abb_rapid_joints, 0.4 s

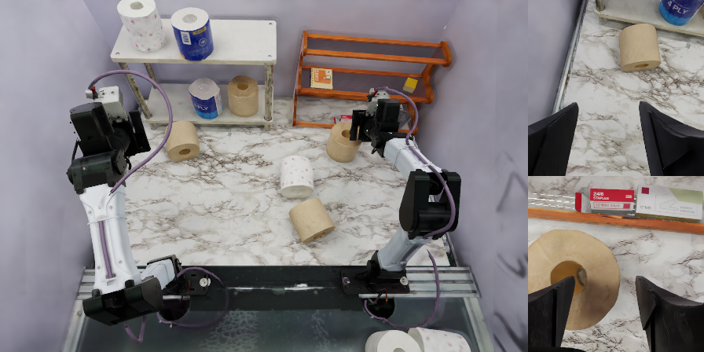R joints -2 99 69 -5 -2 -1, 483 -310 132, 81 2 -59, 2 -100 0, 65. L joints 15 64 83 -49 4 1, 303 378 334, 84 17 -51, 20 -98 0, 64. Camera -159 39 958, 49 -1 -87, -1 -100 0
T_ROB_R: MoveAbsJ [-1.7,99.4,69.0,-5.4,-2.2,-1.3], vmax, fine, tool0;
T_ROB_R: g_MoveTo 64.6;
T_ROB_L: MoveAbsJ [15.2,64.5,82.6,-48.7,3.9,1.3], vmax, fine, tool0;
T_ROB_L: g_MoveTo 64.1;

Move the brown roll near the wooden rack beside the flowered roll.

T_ROB_R: MoveAbsJ [-1.0,100.4,68.1,-1.4,-1.7,-0.9], vmax, fine, tool0;
T_ROB_R: g_MoveTo 64.4;
T_ROB_L: MoveAbsJ [15.2,64.5,82.6,-48.7,4.0,1.3], vmax, fine, tool0;
T_ROB_L: g_MoveTo 63.6;
